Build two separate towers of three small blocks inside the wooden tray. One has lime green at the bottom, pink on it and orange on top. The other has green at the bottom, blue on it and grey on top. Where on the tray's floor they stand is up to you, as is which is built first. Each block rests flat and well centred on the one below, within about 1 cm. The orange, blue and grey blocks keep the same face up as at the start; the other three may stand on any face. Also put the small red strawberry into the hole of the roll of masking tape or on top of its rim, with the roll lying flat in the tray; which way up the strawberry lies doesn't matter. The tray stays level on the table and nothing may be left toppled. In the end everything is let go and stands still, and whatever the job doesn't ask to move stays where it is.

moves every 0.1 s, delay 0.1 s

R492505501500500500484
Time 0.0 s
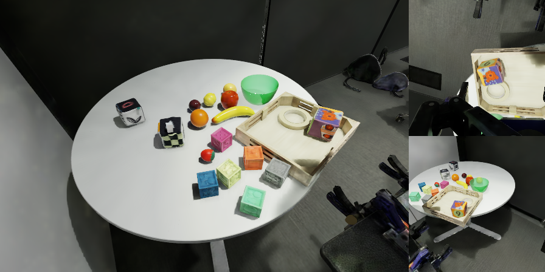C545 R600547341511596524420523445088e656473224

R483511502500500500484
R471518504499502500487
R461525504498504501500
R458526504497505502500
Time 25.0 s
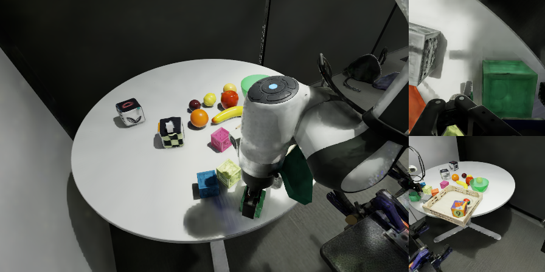C545 R519633315500600500462500408080e591479310

hold
hold
hold
hold
R500499500500501500460
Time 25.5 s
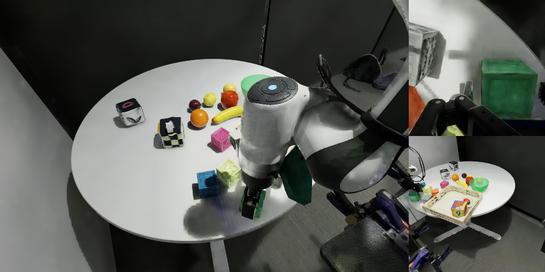C545 R519634315500600500461500408080e591479310

R500499500500501500460
R501499500500501500460
R501499500500500500460
R501499500500500500460
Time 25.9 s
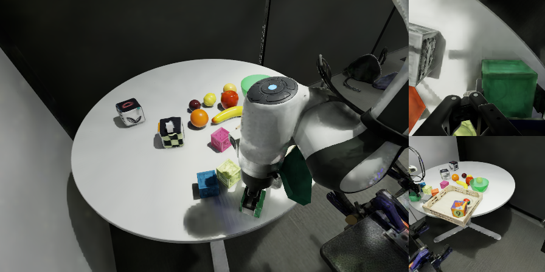C545 R519634315500600500461500408048e591479310

R501500500500500500460
R501500500500500500460
R501500500500500500460
hold
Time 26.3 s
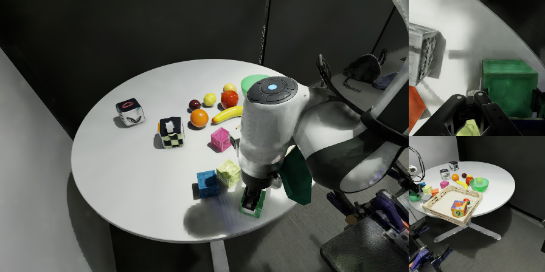C545 R519633315500600500461500408048e592479310

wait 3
R501489500
R501479500
R503459502
R507441503
R521435513500494498490
R533436522500488498490
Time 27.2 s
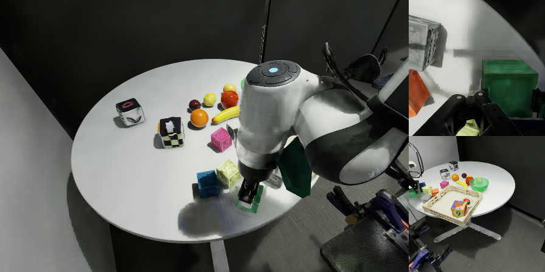C545 R517625316498600500460499408048e596475308

R543450528500481497490
R547463529500476497490
R548476528500474497490
R546483527500472497490
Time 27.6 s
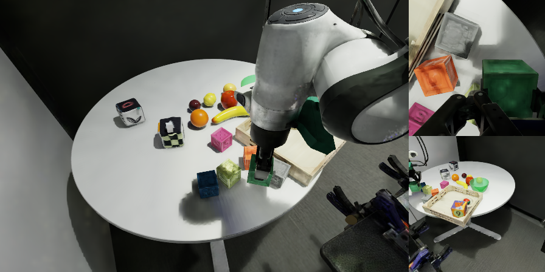C545 R526610328498600501479500402048e608466302

R544487526499472498490
R542489527499472498490
R540492528499472499490
R539494528499471499490
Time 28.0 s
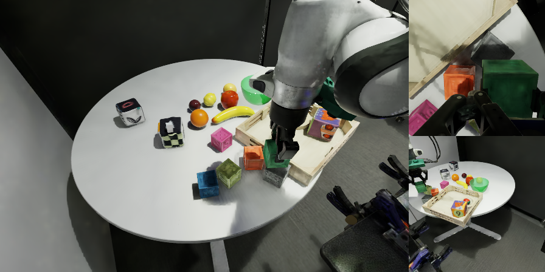C545 R537608336499600500503500400048e614463300

R537498528499471499490
R536501527499471500490
R533507526499472500490
R532513527499472501490
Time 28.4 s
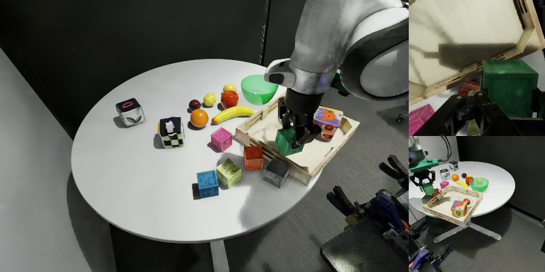C545 R548609346501600500530500405048e617463301

R528522525500471501490
R525531523499471501490
R515527514498478501490
R508530508498484501490
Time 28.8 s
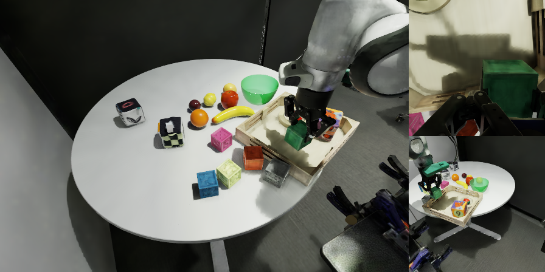C545 R557614354501600501554500416048e620464306

R502528507498488501490
R499527507499490501490
R497525507499492501490
R496522507499493501490
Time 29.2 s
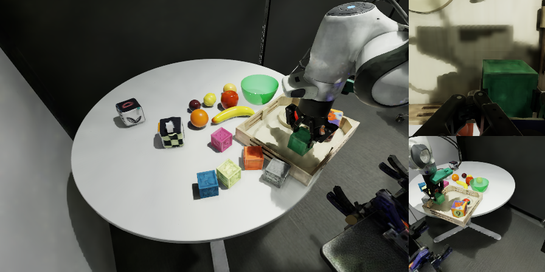C545 R561622356501600500563500422048e620468314

R495518506499495501490
R494515505499496501490
R493513504500497501490
R493511504
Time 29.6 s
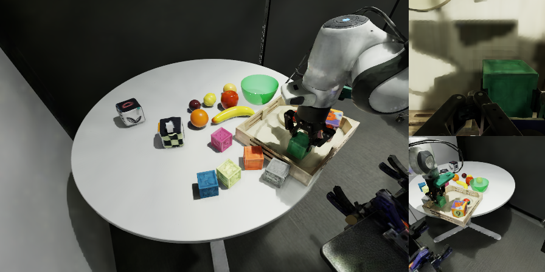C545 R561627356501600499566499425048e619472319

R494511503
R494511503
R494508503
R494505503
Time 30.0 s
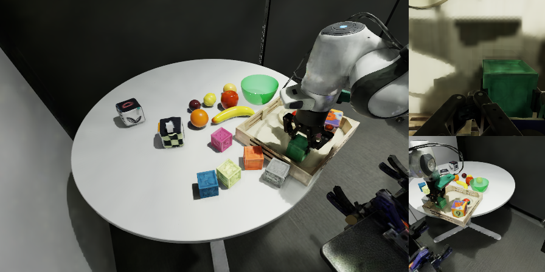C545 R561630357501600500567499426048e618474321

R494503503
R494501504
R495501503
R497501502
